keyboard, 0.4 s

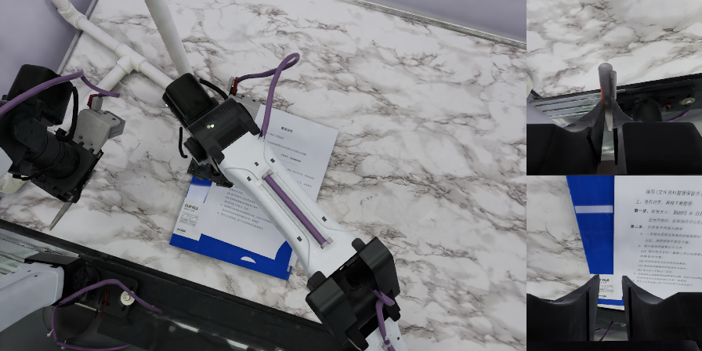R -94 676 167, -13 98 15, 94 17 -31, 29. L -333 644 128, -2 100 -1, 86 1 -52, 10. Camera 748, 0 97 24, 100 0 0

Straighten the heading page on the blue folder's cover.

L> x10
